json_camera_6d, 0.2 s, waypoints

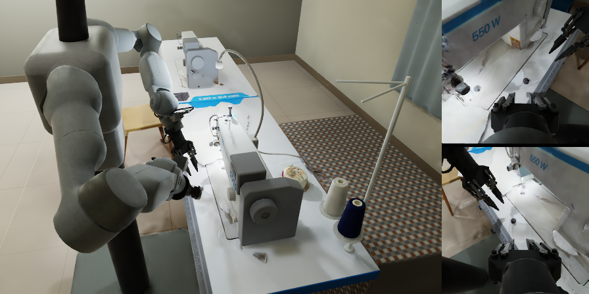R -90 169 1142, 20 31 93, 95 18 -26, 32. L -108 95 1276, 40 90 17, -68 42 -60, 36. Camera 857, 0 -82 -57
{"right": {"position": [-0.090, 0.169, 1.142], "rotation": [0.252, -0.934, 0.254, 0.947, 0.185, -0.262], "gripper": 0.032}, "left": {"position": [-0.108, 0.095, 1.276], "rotation": [0.617, -0.125, -0.777, -0.678, 0.418, -0.605], "gripper": 0.036}}

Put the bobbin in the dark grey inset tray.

{"right": {"position": [-0.089, 0.179, 1.111], "rotation": [0.259, -0.931, 0.256, 0.944, 0.187, -0.273], "gripper": 0.032}, "left": {"position": [-0.102, 0.108, 1.269], "rotation": [0.619, -0.124, -0.776, -0.677, 0.418, -0.606], "gripper": 0.035}}
